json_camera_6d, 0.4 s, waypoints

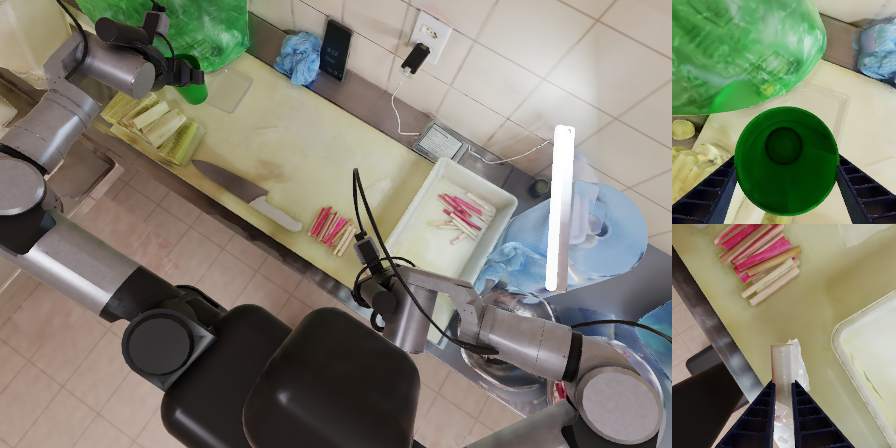R 85 122 873, -15 -7 99, 89 -43 10, 17. L -355 -349 913, 8 -35 93, 99 15 -3, 84. Camera 962, 0 -25 -97
{"right": {"position": [0.085, 0.122, 0.873], "rotation": [-0.421, -0.899, -0.122, 0.895, -0.434, 0.105], "gripper": 0.017}, "left": {"position": [-0.355, -0.349, 0.913], "rotation": [0.131, -0.926, -0.355, 0.988, 0.152, -0.032], "gripper": 0.084}}

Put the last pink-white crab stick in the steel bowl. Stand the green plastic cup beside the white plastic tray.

{"right": {"position": [0.176, 0.173, 0.852], "rotation": [-0.420, -0.900, -0.119, 0.895, -0.432, 0.110], "gripper": 0.015}, "left": {"position": [-0.221, -0.255, 0.885], "rotation": [0.327, -0.869, -0.371, 0.917, 0.386, -0.098], "gripper": 0.082}}
